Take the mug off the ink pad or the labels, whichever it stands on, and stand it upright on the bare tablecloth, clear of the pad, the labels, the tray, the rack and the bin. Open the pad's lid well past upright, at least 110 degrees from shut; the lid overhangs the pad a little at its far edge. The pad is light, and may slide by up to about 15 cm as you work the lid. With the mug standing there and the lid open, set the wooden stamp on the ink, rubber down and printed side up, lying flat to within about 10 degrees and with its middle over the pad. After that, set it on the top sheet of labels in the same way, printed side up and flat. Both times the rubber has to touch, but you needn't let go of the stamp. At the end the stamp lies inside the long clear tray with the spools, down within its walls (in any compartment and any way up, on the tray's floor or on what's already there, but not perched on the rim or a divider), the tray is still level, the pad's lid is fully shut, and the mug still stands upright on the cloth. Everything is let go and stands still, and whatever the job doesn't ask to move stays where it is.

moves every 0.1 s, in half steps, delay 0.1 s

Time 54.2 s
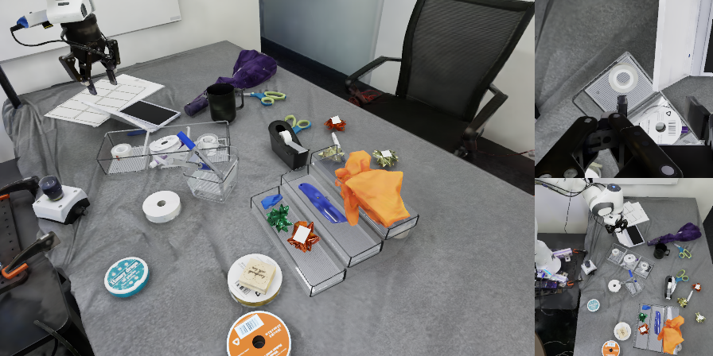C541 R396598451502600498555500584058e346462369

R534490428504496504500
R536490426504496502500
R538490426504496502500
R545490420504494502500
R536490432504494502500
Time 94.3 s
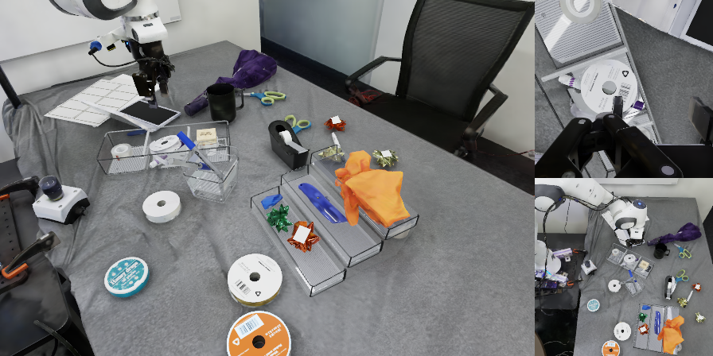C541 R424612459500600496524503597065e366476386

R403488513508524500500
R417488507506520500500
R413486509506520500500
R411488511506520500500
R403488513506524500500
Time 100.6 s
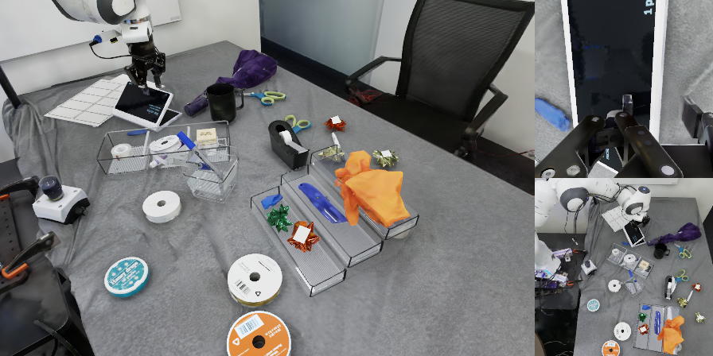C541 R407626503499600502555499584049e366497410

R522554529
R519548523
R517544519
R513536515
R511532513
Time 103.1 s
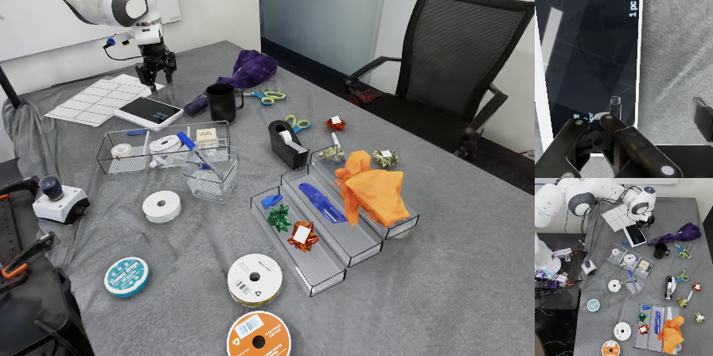C541 R412627511501600501554499584073e367506415

R489454475498502502510
R487478473
R485486473
R487486475
R487482477
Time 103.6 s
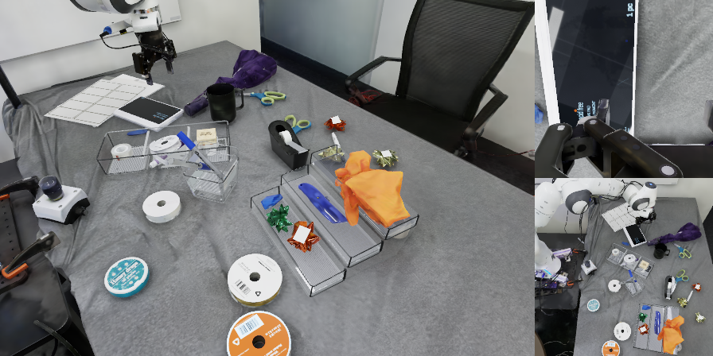C541 R412621511501600500554499584087e366503413

R489482479
R489486481
R493494486
R495500490
R498504496
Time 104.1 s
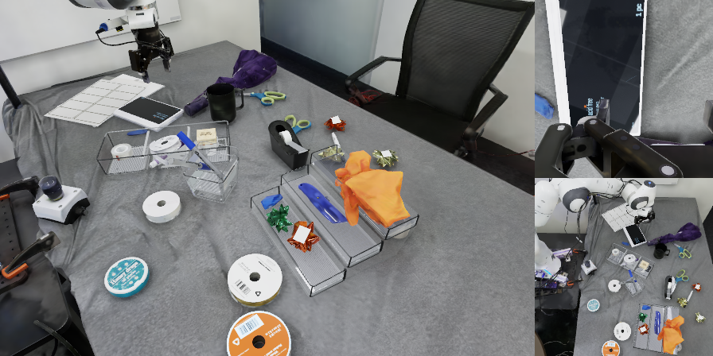C541 R411619508500600500554500584087e365499412

R502506502
R504504504
R504504506
R504504506
R504504508
R502504508
R502504508
R502504508
R502504508
R502504508
R502504506
R502504506
R500502504
hold
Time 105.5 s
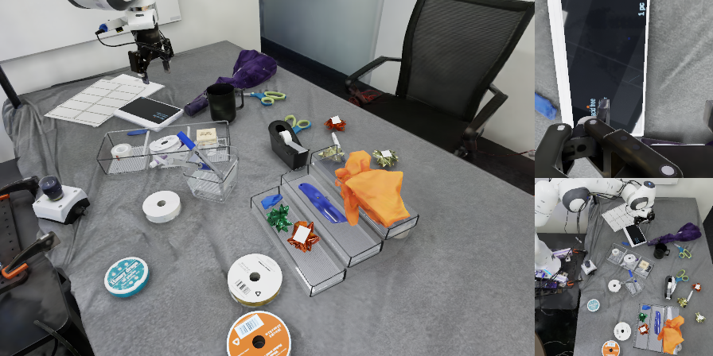C541 R411619508500600500555500584087e365499411

hold
hold
hold
hold
hold
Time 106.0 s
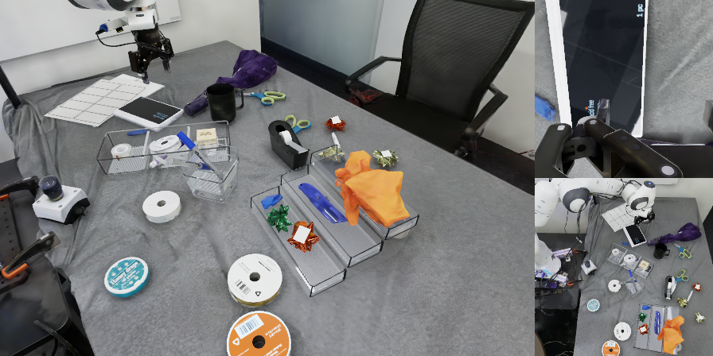C541 R411619508500600500554500584087e365499412

hold
hold
hold
hold
hold
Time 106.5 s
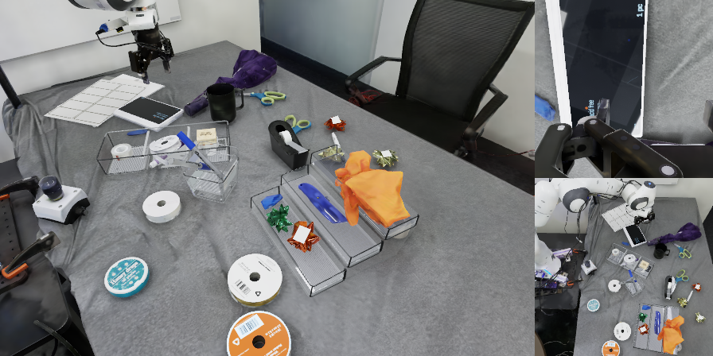C541 R411619508500600500554500584087e365499412

hold
hold
hold
hold
hold
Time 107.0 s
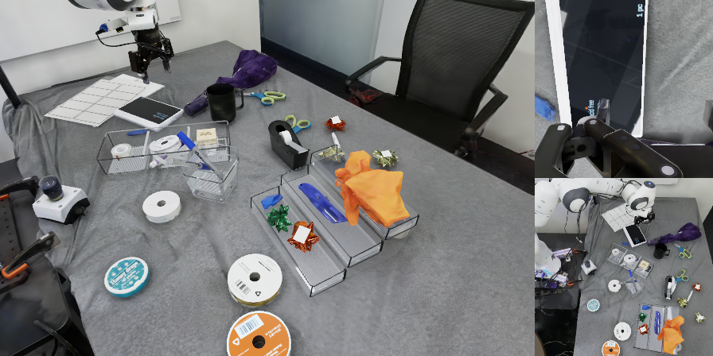C541 R411619508500600500554500584087e365499412

done
